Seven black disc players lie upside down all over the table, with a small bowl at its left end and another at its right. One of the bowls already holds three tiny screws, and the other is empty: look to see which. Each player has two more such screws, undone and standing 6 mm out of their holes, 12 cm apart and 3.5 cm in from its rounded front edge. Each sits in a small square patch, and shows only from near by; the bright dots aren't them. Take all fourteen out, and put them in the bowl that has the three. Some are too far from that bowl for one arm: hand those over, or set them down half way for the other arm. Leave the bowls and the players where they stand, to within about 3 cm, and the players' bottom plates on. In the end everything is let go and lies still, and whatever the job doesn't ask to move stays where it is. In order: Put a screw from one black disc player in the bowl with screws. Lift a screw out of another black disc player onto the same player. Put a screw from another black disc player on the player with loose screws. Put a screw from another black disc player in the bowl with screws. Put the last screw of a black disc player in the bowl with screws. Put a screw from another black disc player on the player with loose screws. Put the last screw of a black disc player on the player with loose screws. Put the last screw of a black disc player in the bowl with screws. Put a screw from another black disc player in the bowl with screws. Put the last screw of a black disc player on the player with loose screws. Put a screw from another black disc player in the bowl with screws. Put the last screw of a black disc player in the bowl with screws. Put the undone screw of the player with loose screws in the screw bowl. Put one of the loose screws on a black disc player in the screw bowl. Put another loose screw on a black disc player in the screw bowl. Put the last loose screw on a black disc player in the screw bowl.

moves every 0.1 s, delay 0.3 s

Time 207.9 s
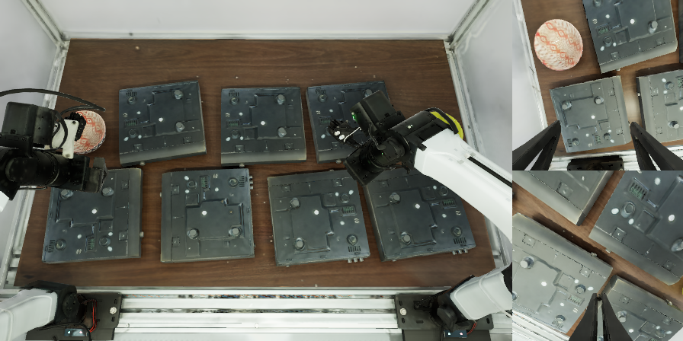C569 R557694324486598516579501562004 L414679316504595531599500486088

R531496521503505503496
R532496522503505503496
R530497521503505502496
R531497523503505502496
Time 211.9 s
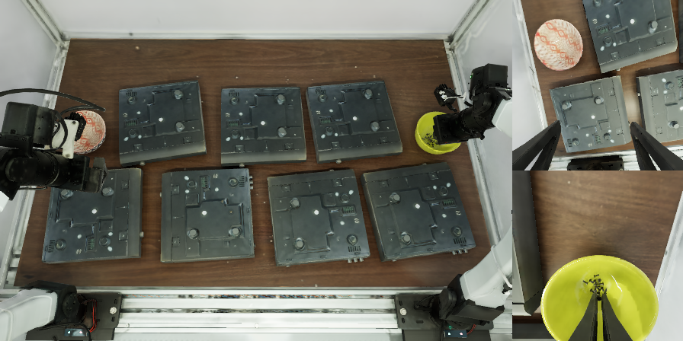C569 R614710353494597524599502515004 L414679316504595531599500486088

R500499499500500500512
hold
hold
hold
R500487500
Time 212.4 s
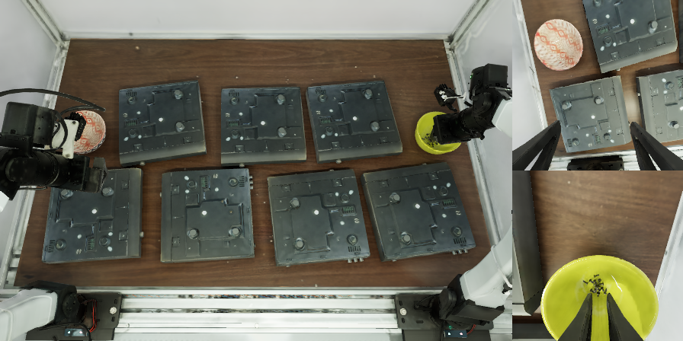C569 R614710353494597524599502515016 L414679316504595531599500486088

R500476500
R497466499500499500500
R495458500501498500500
R485457494502495500500
R474456489502492500500
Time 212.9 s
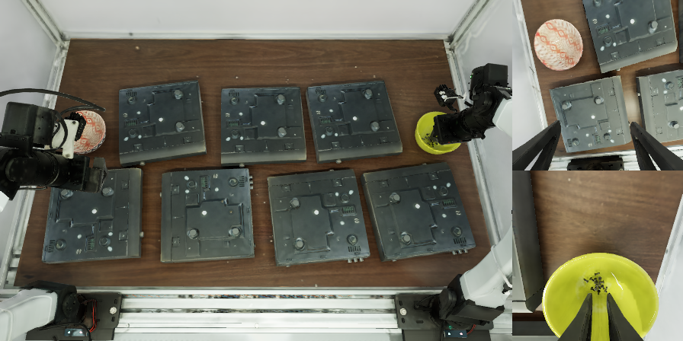C569 R614709353494597523599503515016 L414679316504595531599500486088

R462463484502489500500
R454470482502488500500
R456479481501489500500
R458488478500490500500
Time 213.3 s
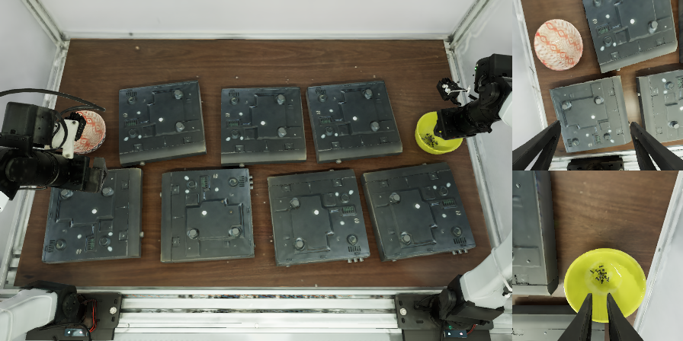C569 R611701352493597523598503517017 L414679316504595531599500486088

R459492478500491500500
R461493479501492500500
R459491481502492500500
R459489483503492500500
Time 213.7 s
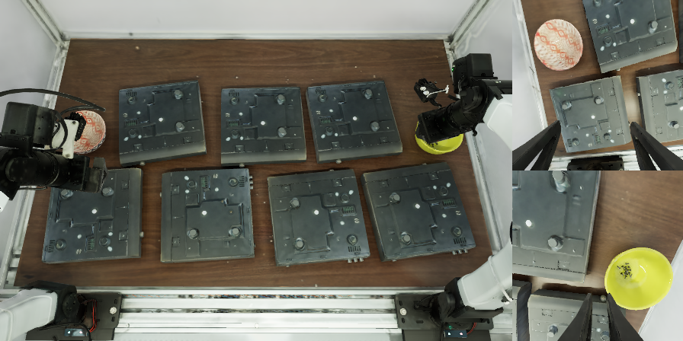C569 R597697347490597522595503530016 L414679316504595531599500486088

R461489486504493500500
R460490486504493501500
R460490486504493501500
R461491486504493501500
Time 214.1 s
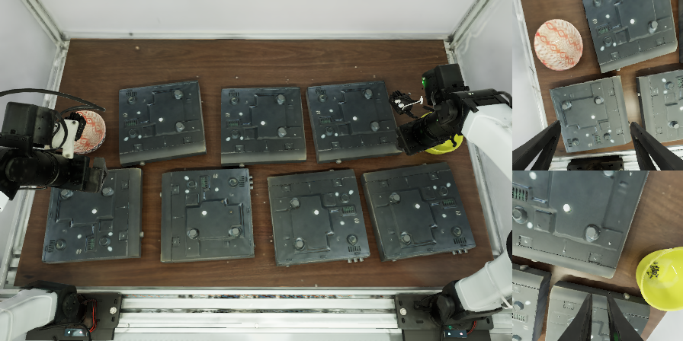C569 R584698340489598519592503539017 L414679316504595531599500486088

R460490486504493501500
R459491485504493501500
R461491486504494501500
R460491485503493501500
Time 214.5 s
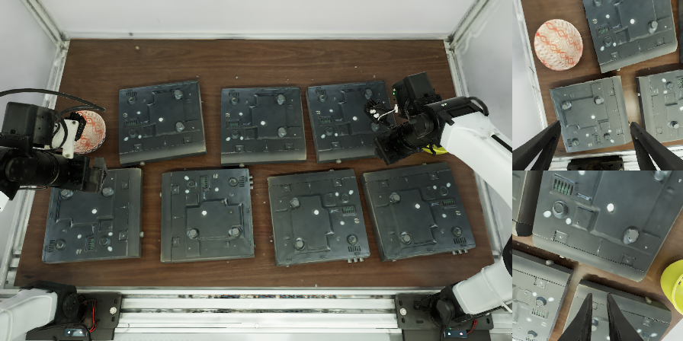C569 R572698334487598518588503548017 L414679316504595531599500486088

R460491485503493501500
R461491487503494501500
R459491487503493501500
R458491488503493502500
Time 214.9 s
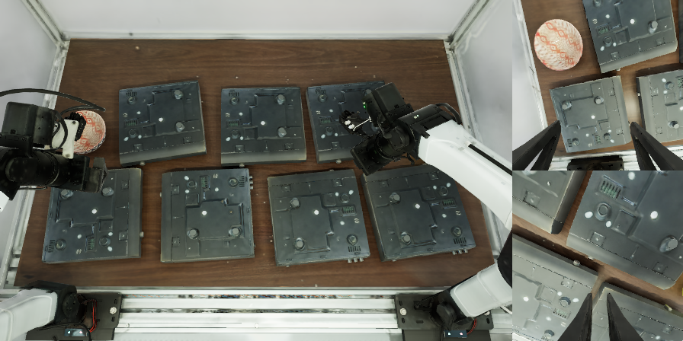C569 R559698329485598517583503556017 L414679316504595531599500486088

R459492490503494501500
R458495489502493501500
R457497489502493500500
R459497489502493501500
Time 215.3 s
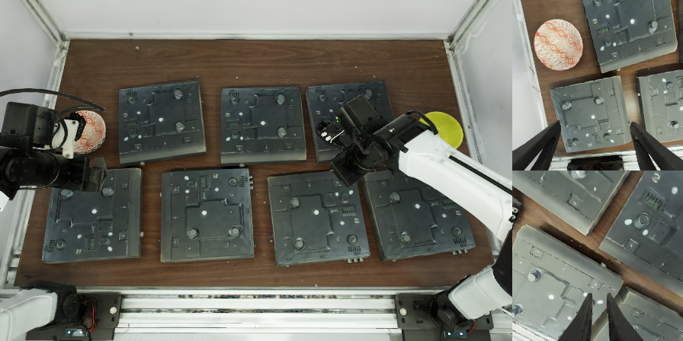C569 R547697323483597516578503563017 L414679316504595531599500486088

R457496488502493501500
R457496487501493501500
R458495489502493501500
R458496487501493500500
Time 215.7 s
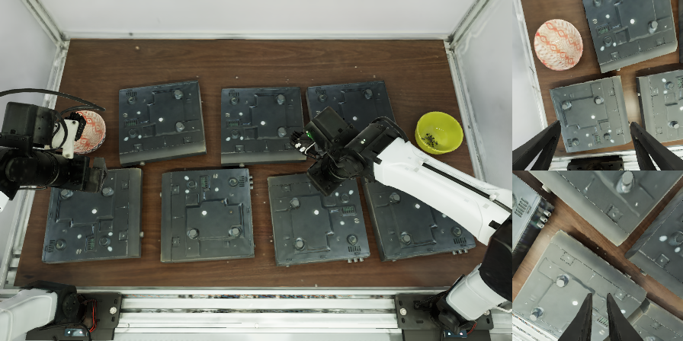C569 R533697317482597515571503571017 L414679316504595531599500486088

R459497485501493499500
R461497485501493499500
R460498483500493499500
R461498483500492499500
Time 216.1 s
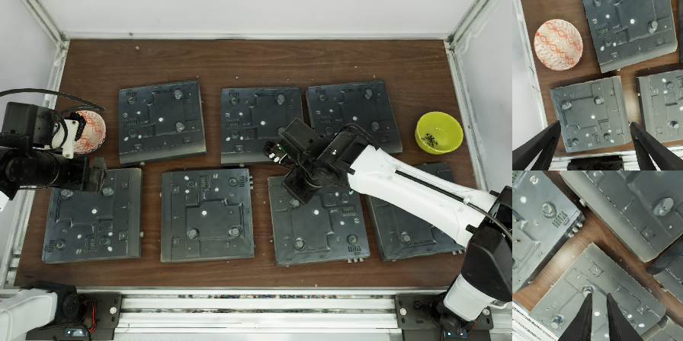C569 R521697314479597515565503576017 L414679316504595531599500486088

R462498485500493499500
R462499483500492499500
R463499483500492499500
R465499483500493499500
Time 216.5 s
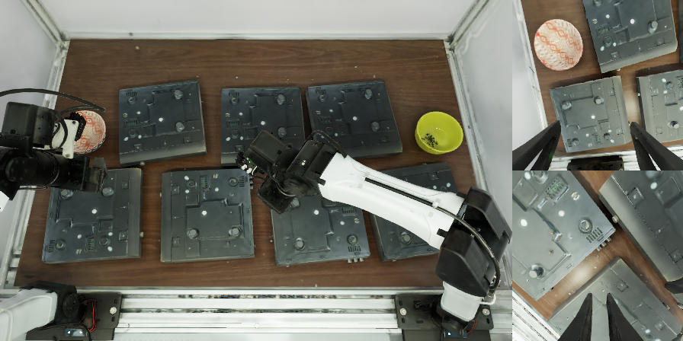C569 R508697309478597513558503581017 L414679316504595531599500486088

R475499487500495498500
R481501489500495498500
R485502491500495498500
R485502492500494499500
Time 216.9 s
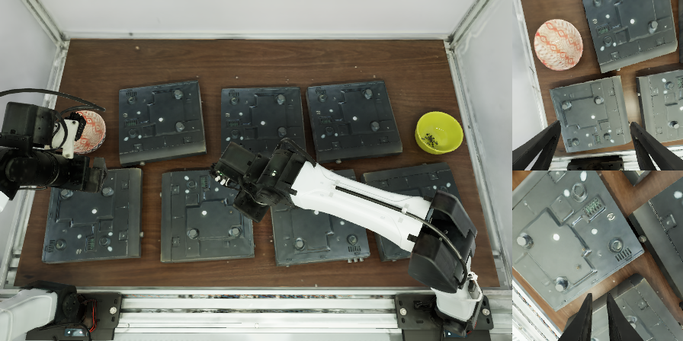C569 R496698304476597511551503586017 L414679316504595531599500486088

R485502492501494499500
R487501492501494499500
R490500494501495499500
R493501495501495499500
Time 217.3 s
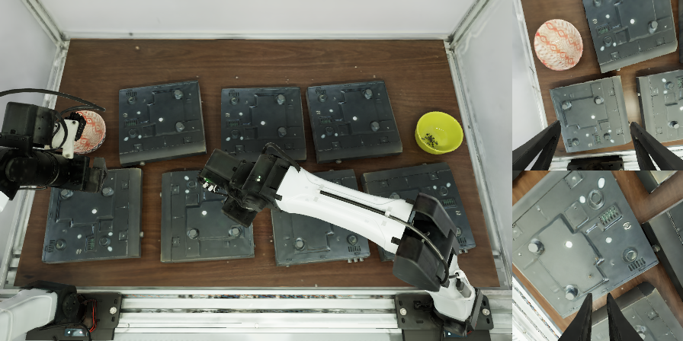C569 R491700302477597510548503588017 L414679316504595531599500486088

R495503496501495499500
R495505496501495499500
R494506496501494500500
R493506496501495500500
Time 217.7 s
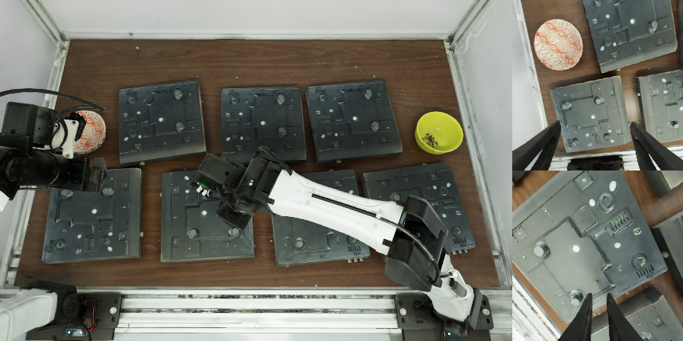C569 R488701301477597509546503589017 L414679316504595531599500486088

R494504497501495500500
R494503497501496500500
R495501497501496501500
R495500497501497501500
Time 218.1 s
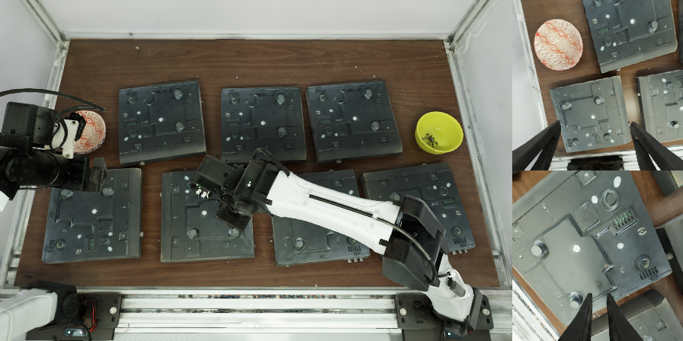C569 R488702300477597509544502590017 L414679316504595531599500486088

R495499497501497501500
R496499497501497501500
R496499497500497501500
R497499499
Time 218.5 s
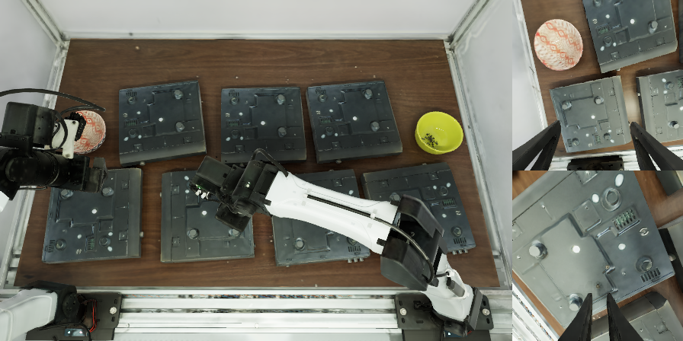C569 R488703300478597509544502590017 L414679316504595531599500486088

hold
hold
hold
R499504501
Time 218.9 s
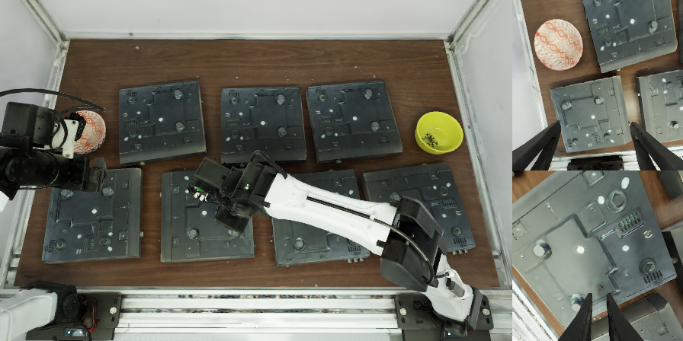C569 R487703300477597509542502591017 L414679316504595531599500486088

R500507502
R501510502
R503512502
R504514501
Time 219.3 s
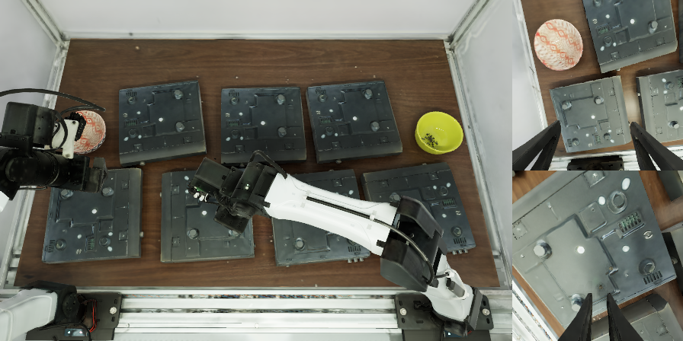C569 R487703300477597509541501591017 L414679316504595531599500486088

R504514501
R503515501
R504514500
R504511501
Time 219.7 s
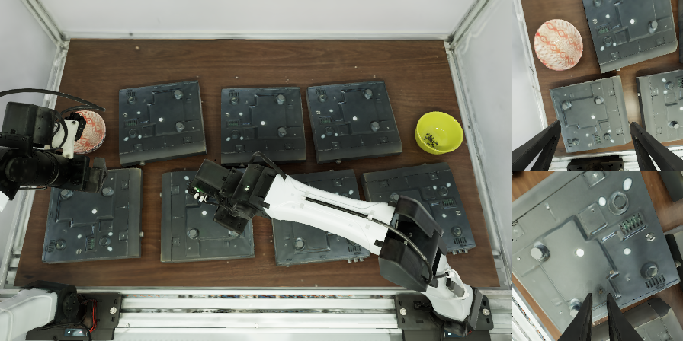C569 R486705300476597509541501591017 L414679316504595531599500486088

R504508500
R503505501
R504505500
R505506500
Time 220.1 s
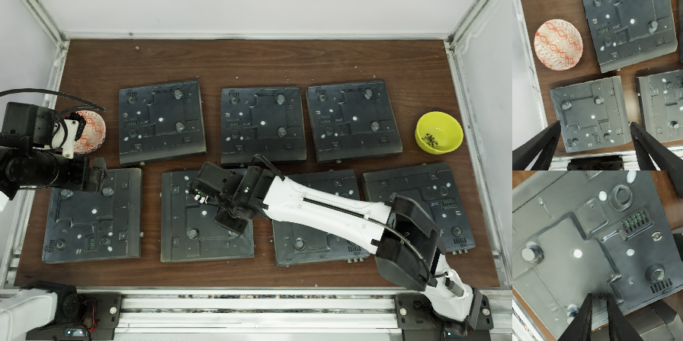C569 R486707300476597509541501591017 L414679316504595531599500486088

R504505500
R503504499
hold
hold
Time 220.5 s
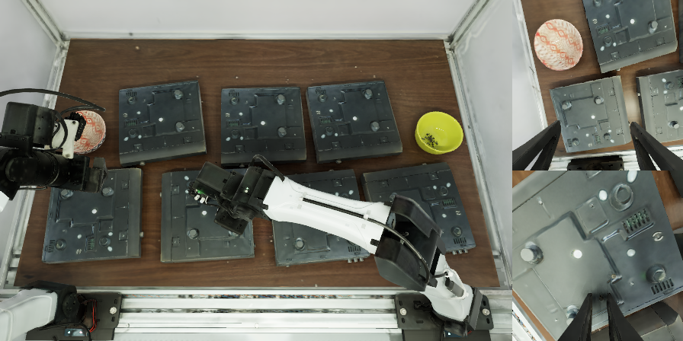C569 R486708300476597509541501591017 L414679316504595531599500486088

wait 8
R501500500500500499483
R500499500500500499483
R501499500500501499493
hold
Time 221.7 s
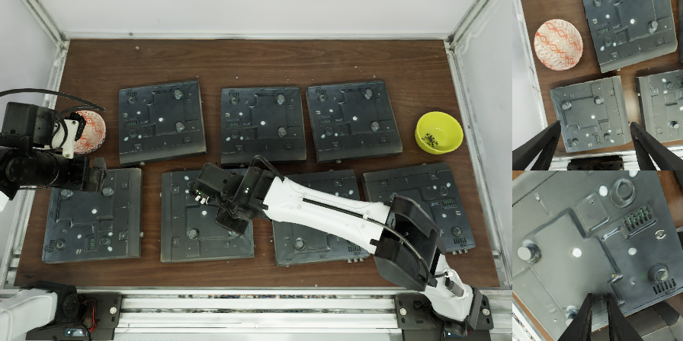C569 R487708300476597509541502591012 L414679316504595531599500486088

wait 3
R501487501
R501475500
R500466500
R500462501
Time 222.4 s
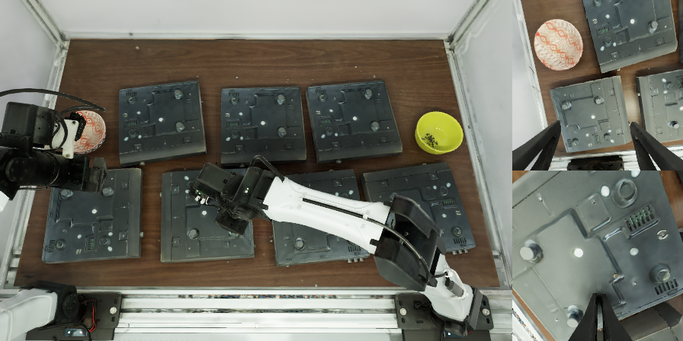C569 R487708299476597508540502591004 L414679316504595531599500486088

R502467500
R504473499
R513479502
R520481507501503500496
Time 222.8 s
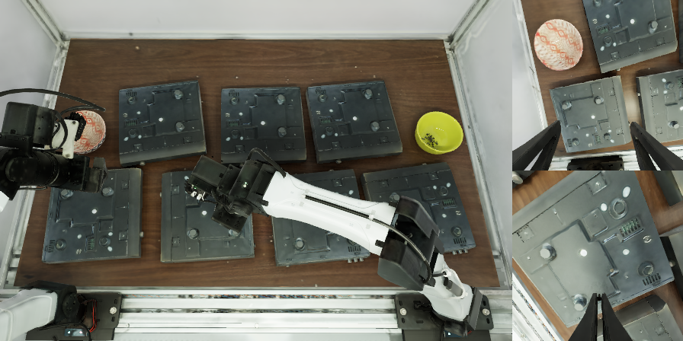C569 R486700300476597508540502591004 L414679316504595531599500486088

R532483513501506501496
R541480518502509502496
R541471522504510505496
R537467524505510508496
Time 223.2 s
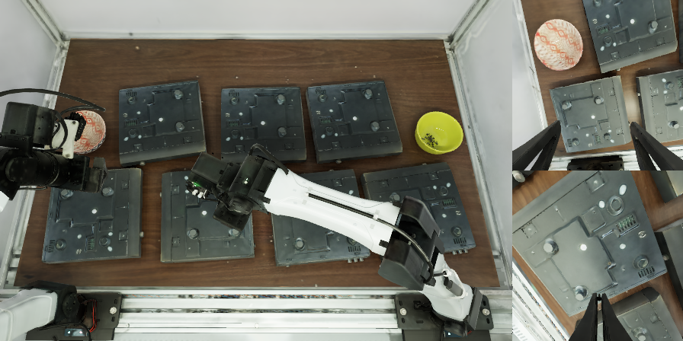C569 R489700299480598506542502591004 L414679316504595531599500486088

R533470523506509509496
R535476523505509508496
R535480522505509507496
R534481522505508506496
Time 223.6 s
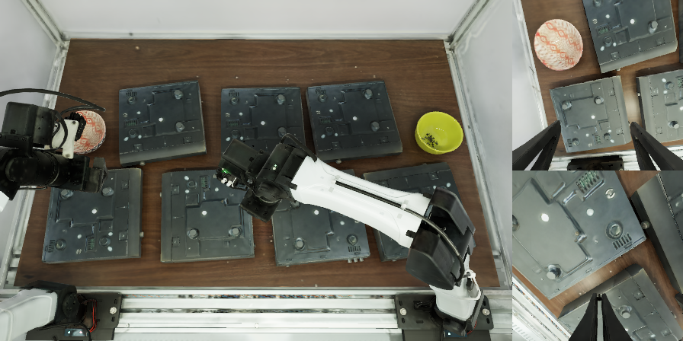C569 R504698304484599507550502587004 L414679316504595531599500486088

R535480522505508506496
R535480521506508506496
R536481520506507506496
R537481520506507506496
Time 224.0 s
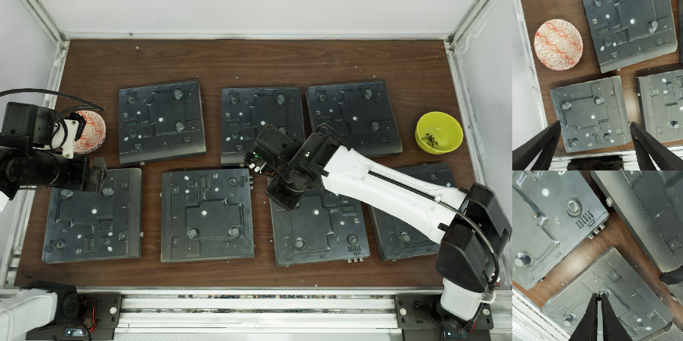C569 R517698310485598509559502581004 L414679316504595531599500486088

R537482521506506506496
R536483521505506505496
R536484521505506505496
R536484520505506505496
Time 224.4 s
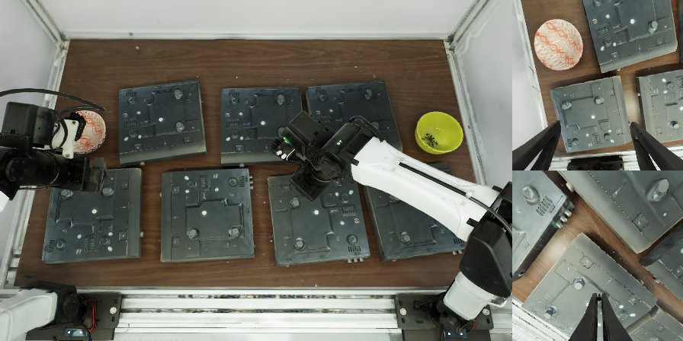C569 R530697316485598511567502574004 L414679316504595531599500486088

R536485518505505504496
R537485518505505504496
R537485518505505504496
R537486517505505504496
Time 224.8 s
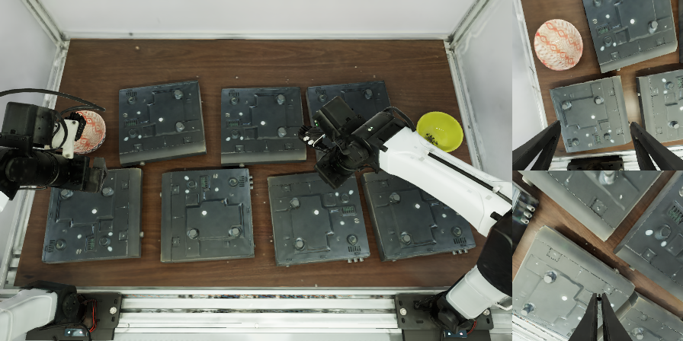C569 R543696322486598513574502567004 L414679316504595531599500486088

R538486517505506504496
R538486518506505504496
R536486517506505504496
R537487518506505503496
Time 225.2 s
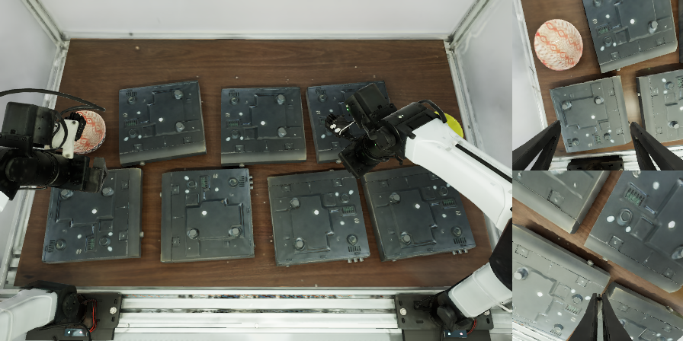C569 R556696328487598514580502560004 L414679316504595531599500486088

R537487518506505503496
R536487518505505503496
R537487518505505502496
R537487519505505502496
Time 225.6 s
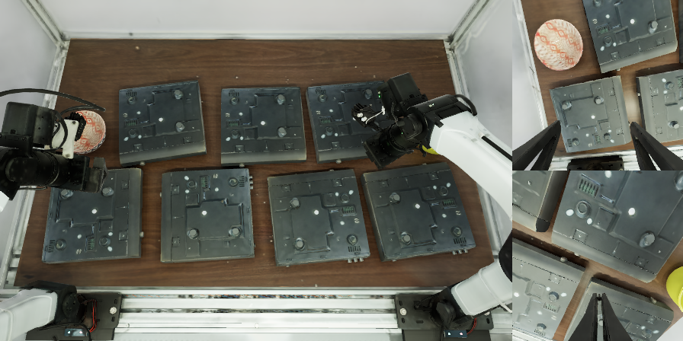C569 R569696333488598516585502552004 L414679316504595531599500486088

R536487520505505502496
R537488521505505502496
R538491521504505501496
R536494519503505501496
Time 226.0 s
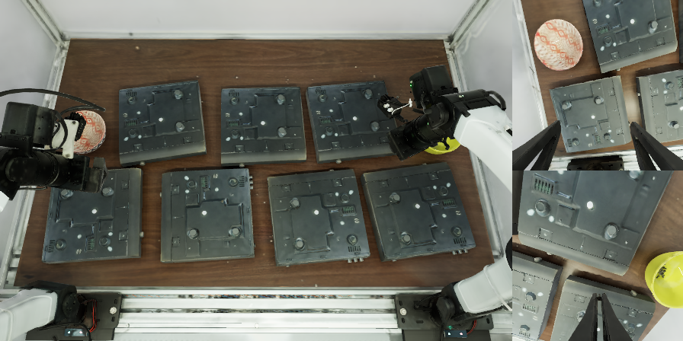C569 R582695338489598518590502544004 L414679316504595531599500486088

R537495520502505501496
R538495519502505501496
R537495519502505501496
R535504517502505501496
